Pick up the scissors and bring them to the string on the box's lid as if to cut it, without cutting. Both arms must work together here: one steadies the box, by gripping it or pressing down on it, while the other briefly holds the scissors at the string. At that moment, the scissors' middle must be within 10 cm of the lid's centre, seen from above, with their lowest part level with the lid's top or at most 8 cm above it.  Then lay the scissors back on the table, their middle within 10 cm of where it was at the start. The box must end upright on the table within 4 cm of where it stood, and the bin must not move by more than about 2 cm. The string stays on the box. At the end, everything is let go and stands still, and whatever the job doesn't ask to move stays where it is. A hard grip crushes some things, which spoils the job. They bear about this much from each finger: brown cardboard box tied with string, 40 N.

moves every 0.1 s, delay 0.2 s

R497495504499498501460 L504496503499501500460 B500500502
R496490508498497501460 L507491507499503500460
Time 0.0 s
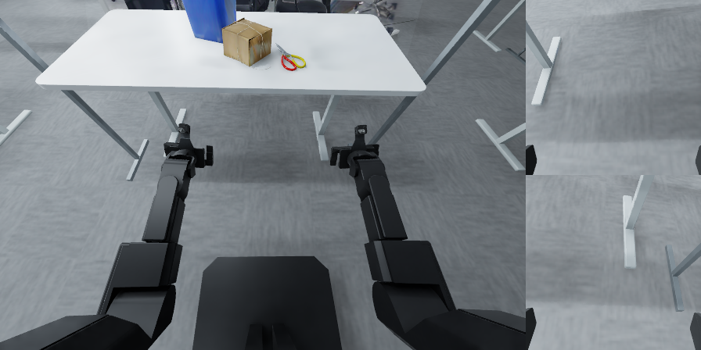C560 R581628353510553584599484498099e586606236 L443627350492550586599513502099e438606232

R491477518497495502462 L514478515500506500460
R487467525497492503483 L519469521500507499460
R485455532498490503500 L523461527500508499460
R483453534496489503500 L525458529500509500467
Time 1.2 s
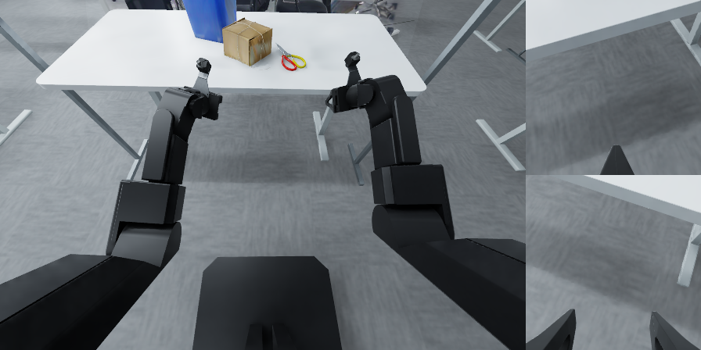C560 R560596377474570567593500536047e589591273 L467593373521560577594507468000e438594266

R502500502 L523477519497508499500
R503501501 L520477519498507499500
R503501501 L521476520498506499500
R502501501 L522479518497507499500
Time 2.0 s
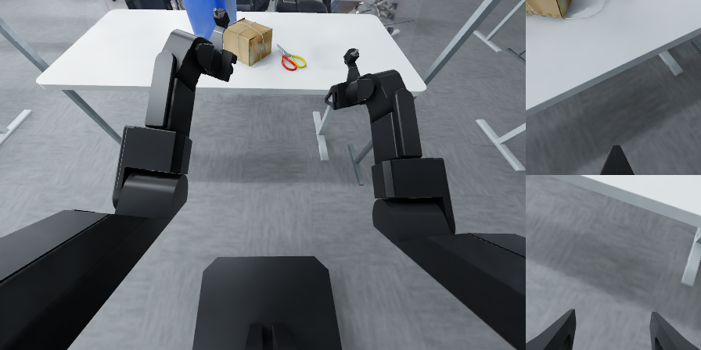C560 R560596378474570566593500537047e589590275 L480576385535565568588503452000e441581286

L514489510499504499500
L512487509499503499500
L510492507
L508497504
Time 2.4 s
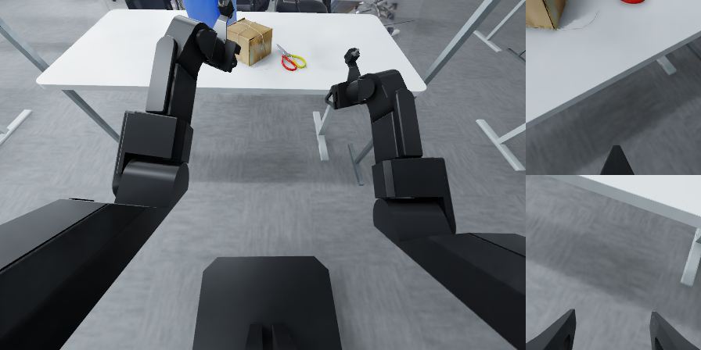C560 R560596378474570566593500536047e589590275 L483573388538565566586502449000e442577289

L507497503499502500500
L507495504
L507493506500502500500
L509492506500502500500
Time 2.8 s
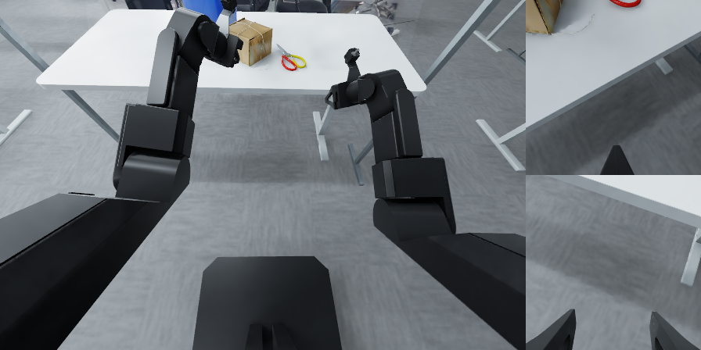C560 R560596378474570566593500536047e589590275 L485572389539566564585501447000e443575291

L509495504499502499500
L507497503
L504499502
L503499501
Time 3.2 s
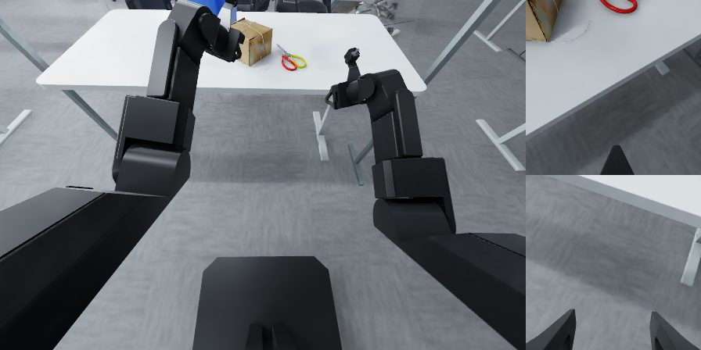C560 R560596378474570566593500536047e589590275 L486570390540566563584500446000e444573293

L503498501
L503498501
L503499501
L503499501
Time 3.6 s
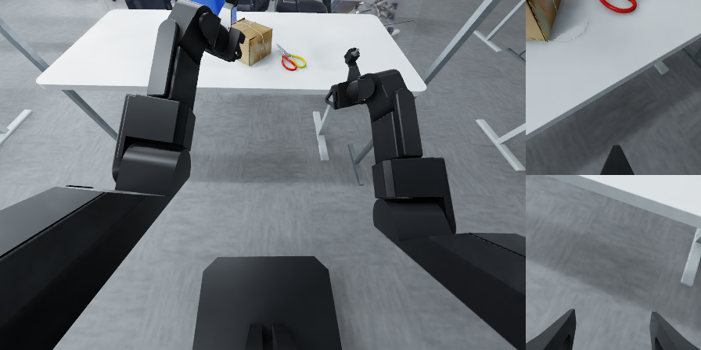C560 R560596378474570566593500536047e589590275 L486570391540566563584500446000e444573293

hold
hold
hold
hold
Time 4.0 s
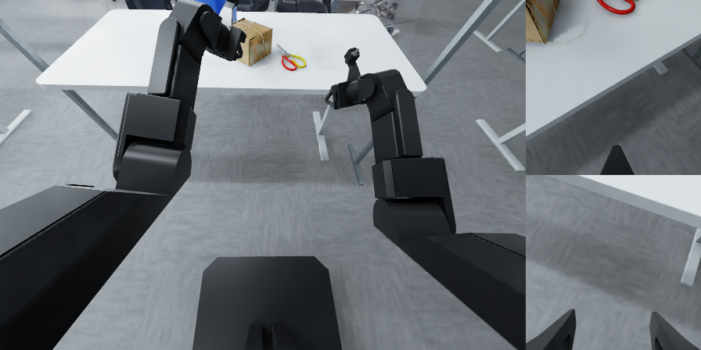C560 R560596378474570566593500536047e589590275 L487570391540567563584500446000e444572294

B505501500
B510503500
B514504500
B518505500
B519506500
B520507500
B519507500
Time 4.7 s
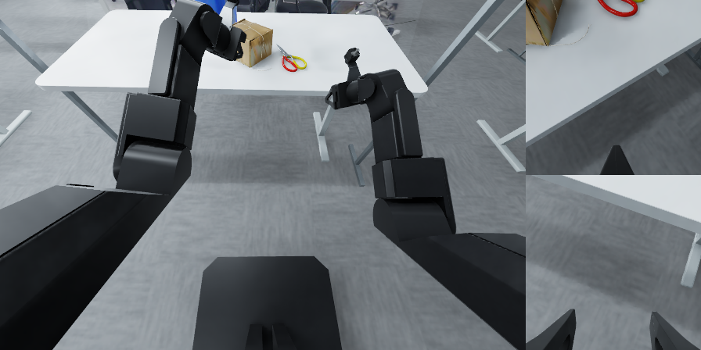C560 R562593380475570567594500535047e589587275 L490567393542567562583500444000e445569297

B519507500
B519507500
B519507500
B520507500
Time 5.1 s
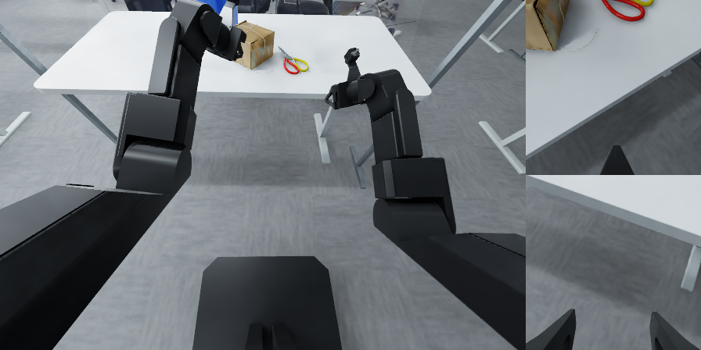C561 R558595378475570567594500535047e586589274 L485569392541566562583500444000e441572295

B520507500
B520506500
B519506500
B519506500
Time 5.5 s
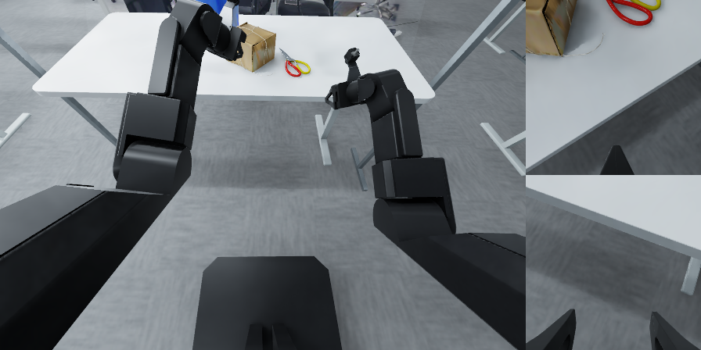C560 R559596381475570567594500535047e586590277 L486570394542566562583500444000e442573298

B519507500
B519507500
B519507500
B519507500
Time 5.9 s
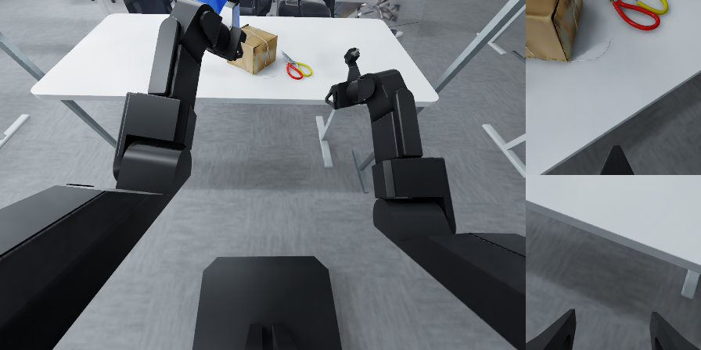C560 R560591380475570567594500534047e587585275 L487565394542566562583500444000e442568298

B519507500
B519507500
B520507500
B520506500
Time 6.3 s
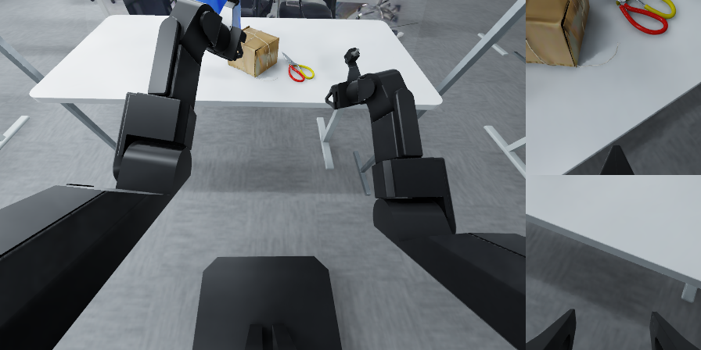C561 R557596377474570566593500536047e585590273 L484571390541566562583500445000e440573293

B520506500
B519506500
B519507500
B519507500
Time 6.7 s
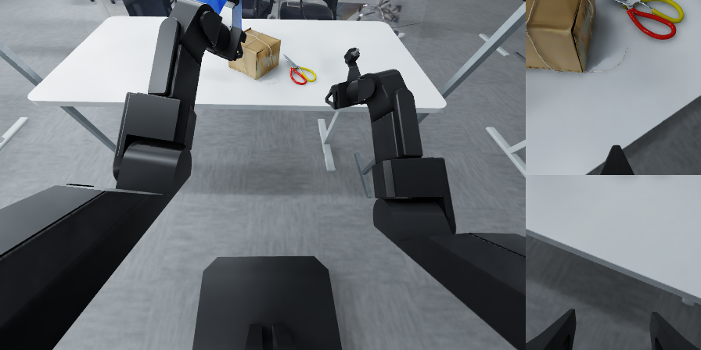C560 R561599382475570567594500535047e588593278 L488573396542566562583500444000e443575300

B519507500
B519507500
B519507500
B519507500
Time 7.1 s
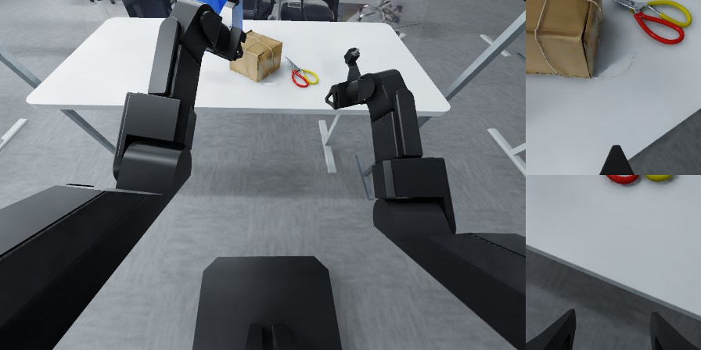C561 R556596378475570567594500534047e583590273 L483570392542566562583500444000e438573296

B520507500
B520506500
B520506500
B520506500
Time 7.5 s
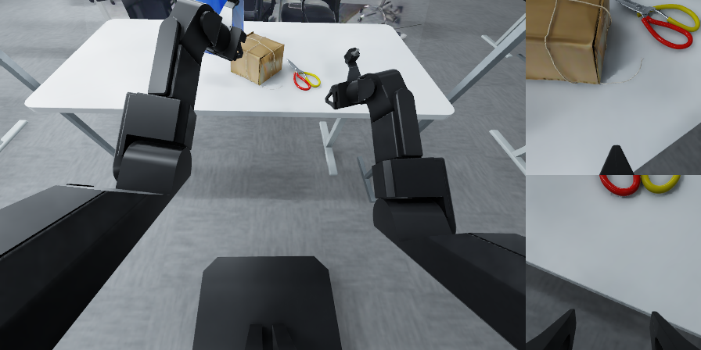C560 R558594380475570567594500535047e585588276 L485568394542566562583500444000e440570298

B519507500
B519507500
B519507500
B519507500
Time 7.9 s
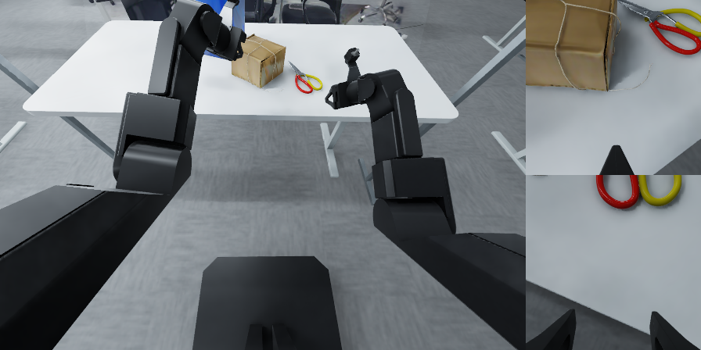C560 R559594380475570567594500534047e586588275 L486568394542566562583500444000e441570298

B519507500
B519507500
B519507500
B519507500
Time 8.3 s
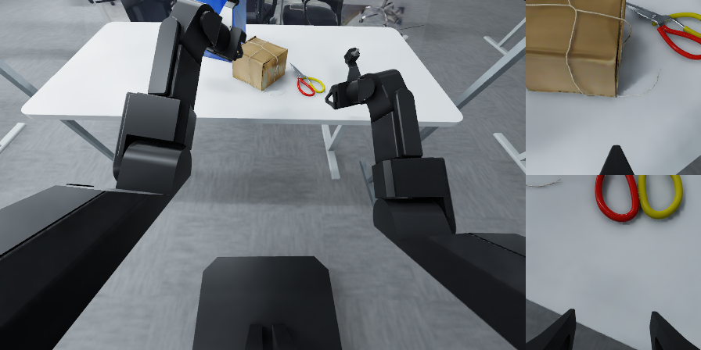C560 R555591383474570566593500536047e584586279 L482566396541566562584500445000e439568299

B519506500
B519506500
B520506500
B520507500
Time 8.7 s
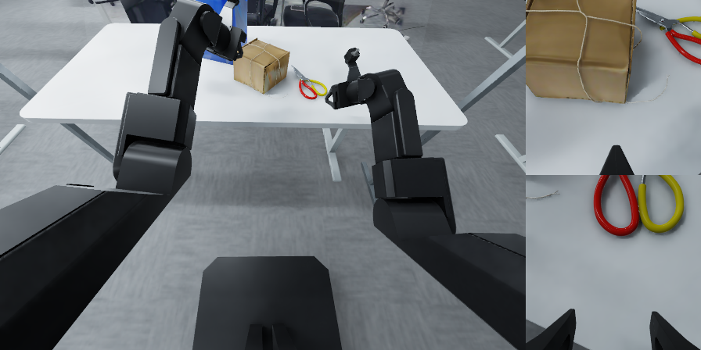C560 R558596381475570567594500535047e585590277 L485571395542566562583500444000e441573299

B520507500
B519507500
B519507500
B519507500
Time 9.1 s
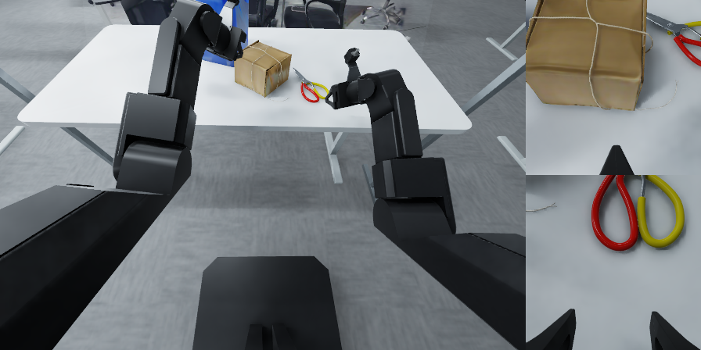C560 R559596381475570567594500535047e586590276 L486570394542566562583500444000e441573298

B519507500
B519507500
B519506500
B519506500
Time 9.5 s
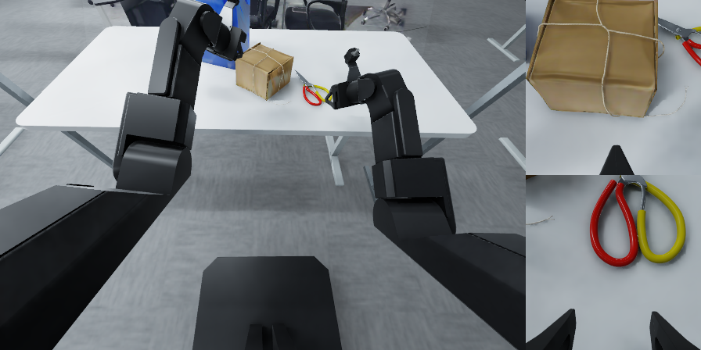C560 R558597380475570567594500535047e585591276 L485571394542566562583500444000e440573298

B519506500
B520507500
B520507500
B520507500
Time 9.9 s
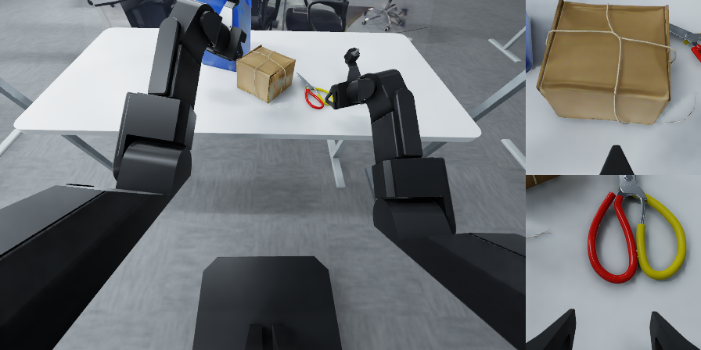C560 R557597375474570566594500535047e585592271 L484572388541566562583500445000e440574292

B519507500
B519507500
B519507500
B514505500
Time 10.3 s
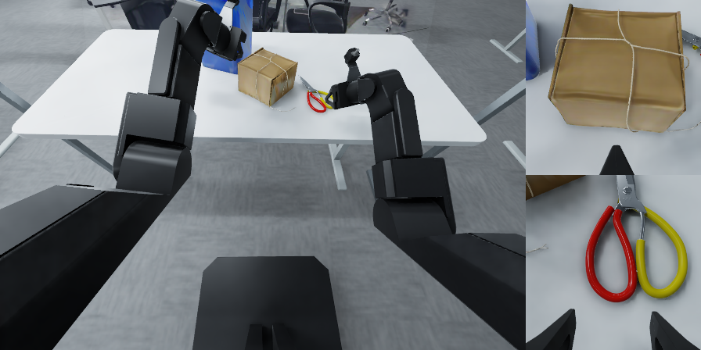C561 R559596376475570567594500535047e586590271 L486570390542566562583500444000e442572293

B510504500
B506502500
hold
hold
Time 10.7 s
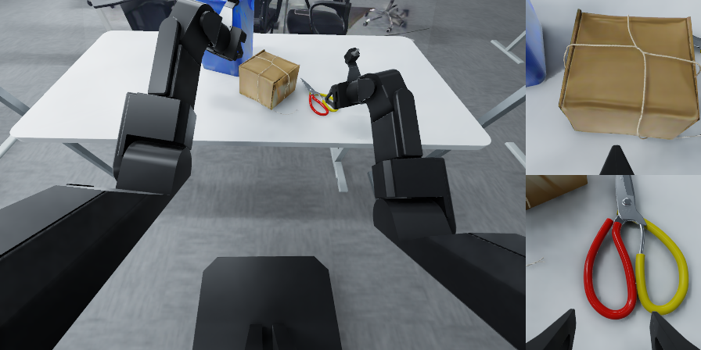C560 R557599379474570566593500536047e585593275 L484573392541566562583500445000e440576296

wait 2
R501502502 L503504504
R501504504500499500500 L505507509
R501507508 L510512516
R502509511500498499500 L515514522
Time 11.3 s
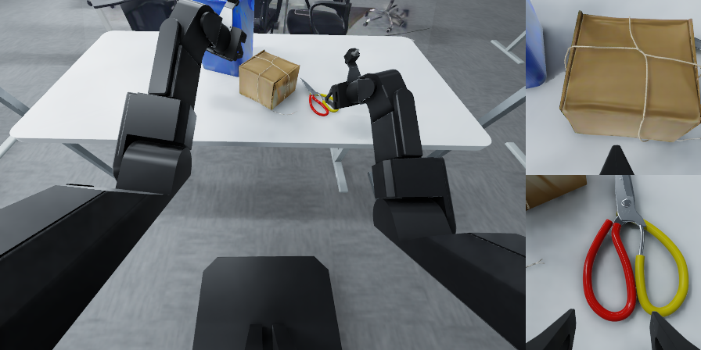C560 R557600380474570566593501536047e585592276 L484575394541566563584500445000e441573297

R502510513499497499500 L520519525499502501500
R504512514 L520523525
R504510511499499500500 L514522519497501501500
R502512511499498499500 L509524511497500501500
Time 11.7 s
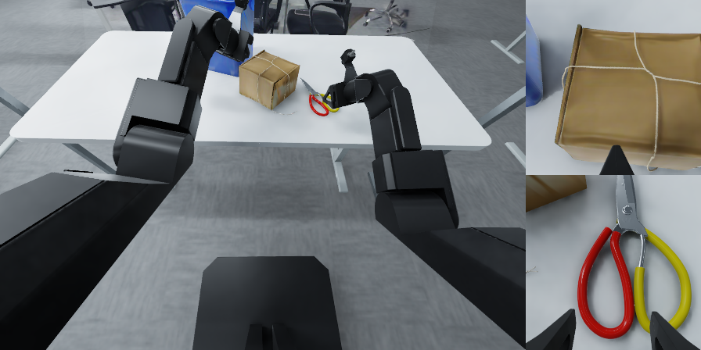C560 R557602385472570566592500539047e586590279 L490580404542564564583501444000e443568301

R503514513499497499500 L507526507
R504516515499497499500 L505524502
R506518515498498499500 L505515499
R505523511 L504506500
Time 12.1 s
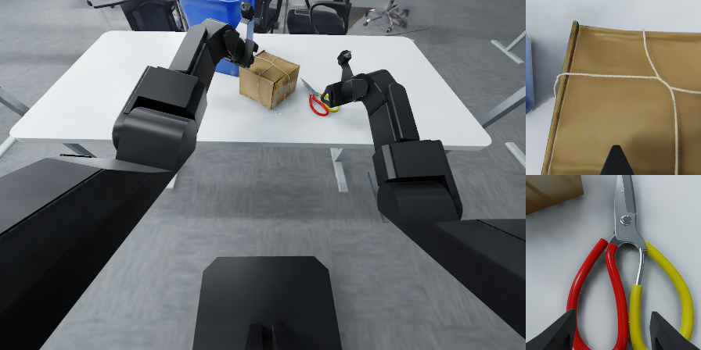C560 R556606391468569565590500544047e586586283 L491589407542566562583499445000e445563304

R503523508 L504505500
R501517503 L504505499
R500514501 L504504499
R498511502 L504505498
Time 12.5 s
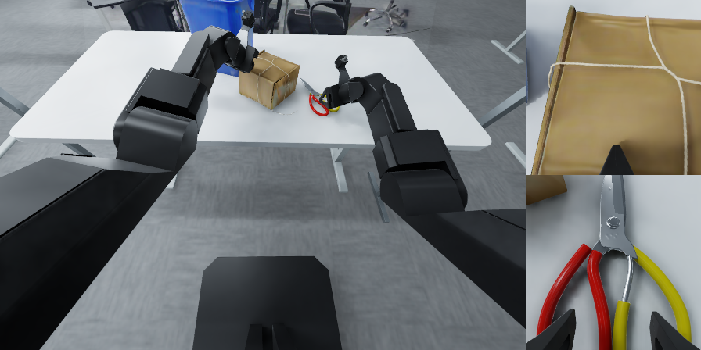C560 R558612393469571563590501544047e587583286 L491590407542566562583500445000e445563304

R498509501 L504505498
R498508499 L503508497e498499500
R497507500 L502510497e497500500
R497506499 L499512497
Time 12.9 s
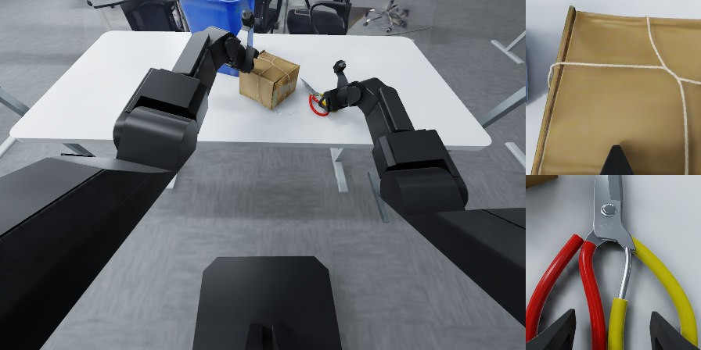C560 R558615394469571564590501544047e587582287 L493590407543565562583499444000e445563304

R497505499 L494512498
R497503499 L493515497
R497503499 L492517496
R497503499 L492517496
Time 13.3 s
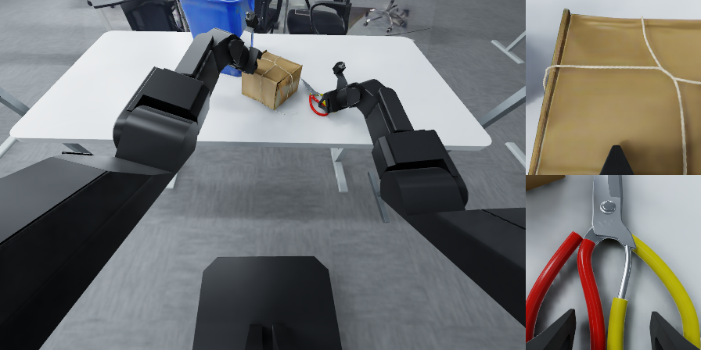C560 R558615394469571563590501544047e587582287 L494590407543565563582500443000e445563304

R497503499 L492518496
R498502499 L492517496498500502500
R498502499 L492517496498500502500
R498502499 L493517496497499502500
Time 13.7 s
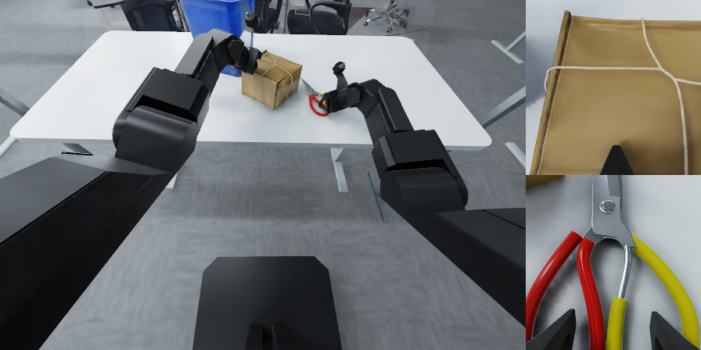C560 R558615394469571564590500544047e587582287 L494590407544564563582500443000e445563304

R498502500 L493517496497499502500
R498501500 L494516496497499502500
R498502500 L494515496
R498501500 L494514496
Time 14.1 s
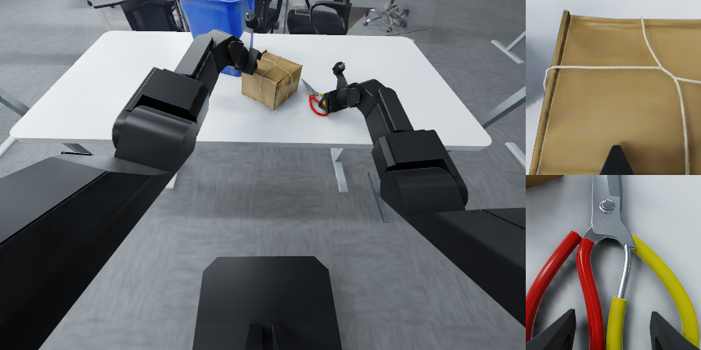C560 R558616394469571564590500544047e587582287 L494591407544564563582501443000e445563304

L495514496
L495514496
L495514496
L495513496
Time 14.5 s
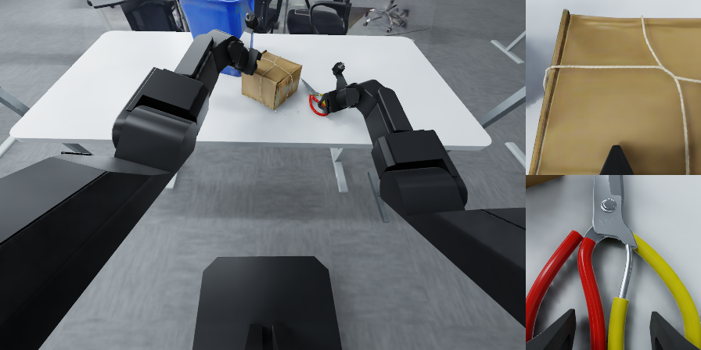C560 R558616394469571563590500544047e586582287 L494591407544564563582501443000e445563304

L495514496
R500501500500500500460 L495514496
R500501500500500500460 L495514496
R500500500500500500466 L495514496
R500500500500500500480 L495514496
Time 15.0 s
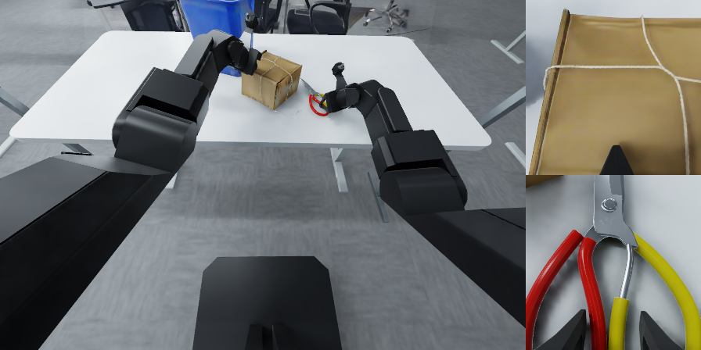C560 R558616394469571563590500544020e586582287 L494591407543564563582501443000e445563304

R500500500501500500480 L495514496
R500500500501500500480 L495514496
L495514496
L495514496
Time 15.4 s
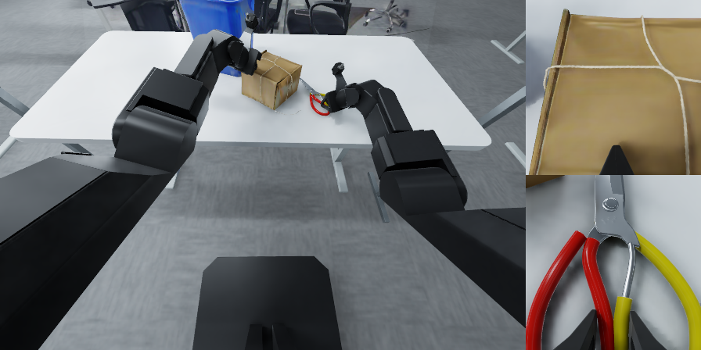C560 R558616394469571564590500544020e586582287 L494591407543564563582501443000e445563304

L495514496
L495514496
L495514496
L495514496
L495514496
L495514496
R500493499 L495514496
R499486499 L495514496
R497472500 L495514496
R496461501 L495514496
R495449502503500501490 L495514496
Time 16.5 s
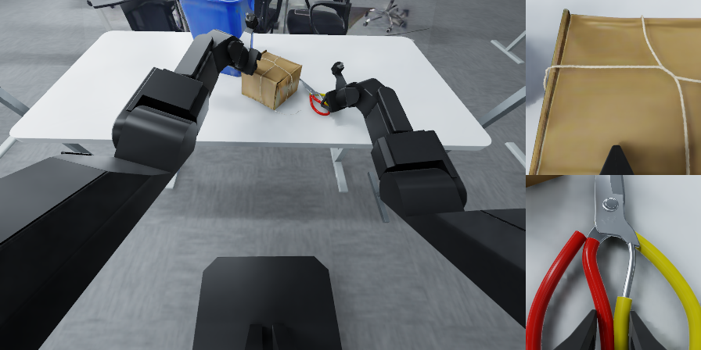C560 R557613393470573562589499545020e586583287 L494591407543564563582501443000e445563304

R494443502503500502490 L495514496
R489437504504500502490 L495514496
R486432505505500502490 L495514496
R475444504505498502490 L495514496
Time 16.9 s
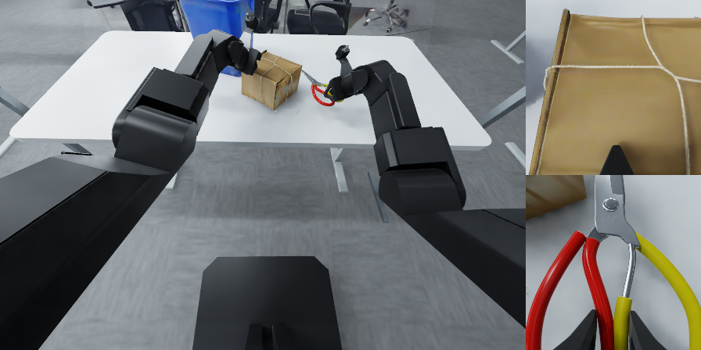C560 R556599391471574560590500544020e585582288 L494591407543564563582501443000e445563304

R467460503504497502490 L495513496
R468475501502497501490 L495514496
R467484500502497501490 L495514496
R465488500503497500490 L495514496
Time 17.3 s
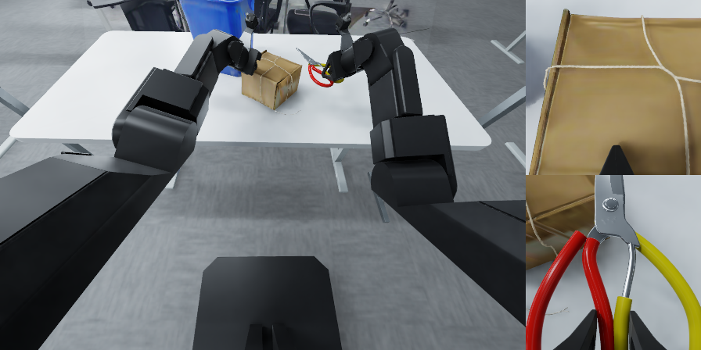C560 R544585391467572561589501546020e579581291 L494591407543564563582501443000e445563304

R465491500502497500490 L495513496
R464494499501497500490 L495514496
R470496499 L495514496
R473495499501498500490 L495514496
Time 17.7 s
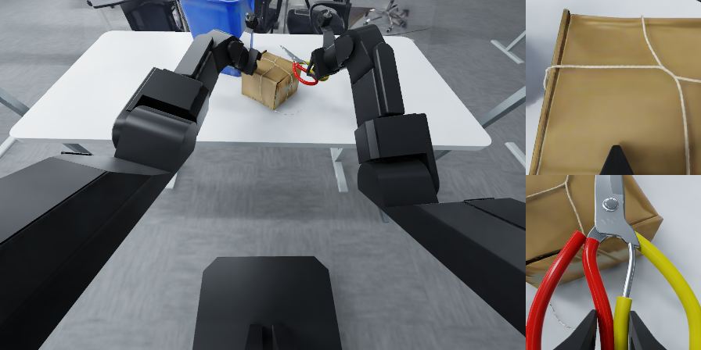C560 R533584390466572561587500549020e574582292 L494591407543564563582501443000e445563304

R477496499 L495514496
R486496500e498497503 L495514496
R488497500501498500490e501497503 L495514496
R490496500 L495514496
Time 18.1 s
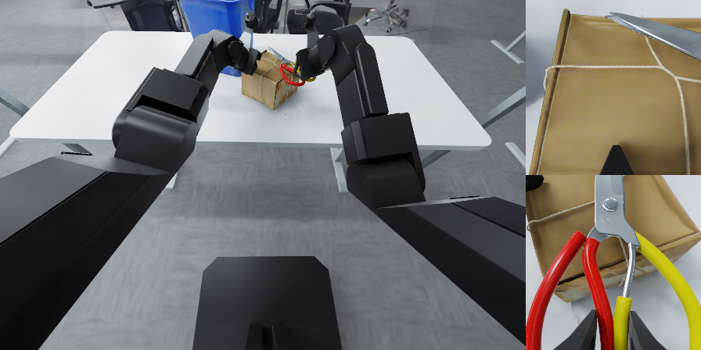C560 R525584389465572560587500549020e569582293 L494591407543564563582501443000e445563304

R493495502 L495514496
R493495502 L495514496
R490495501 L495514496
R489496501 L495514496
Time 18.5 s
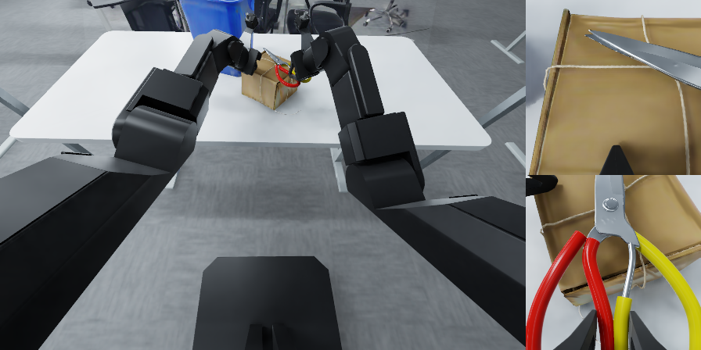C560 R522585389464572560586500551020e568582293 L494591407543564563582501443000e445563304

R490496501 L495514496
R494496502e503495504 L495514496
R496496502e504495504 L495514496
R500495502 L495514496
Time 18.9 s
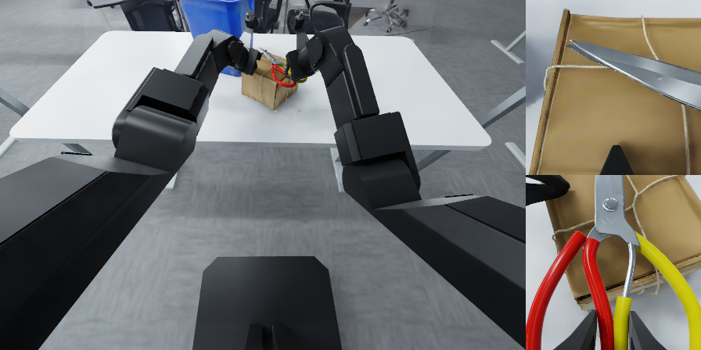C560 R517585388464571560586500552020e567582294 L494591407543564563582501443000e445563304

R507494504 L495514496
R507493504 L495514496
R507493504 L495514496
R506494504 L495514496
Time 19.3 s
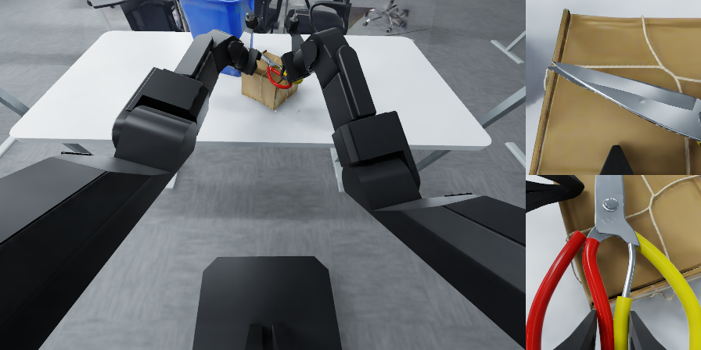C560 R516585388463571560585500552020e567581294 L494591407543564563582501443000e445563304

R503497502 L495514496
L495514496
L495514496
L495514496
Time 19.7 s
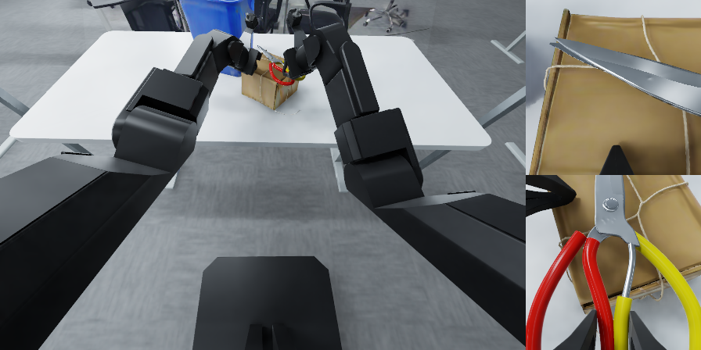C560 R518583389464571561586499552020e568580294 L494591407543564563582501443000e445563304

L495514496
L495514496
L495514496
L495514496
R507501500 L495514496
R514500501 L495514496
R528499503500502500490 L495514496
R535498503 L495514496
R539497503501503500490 L497508497
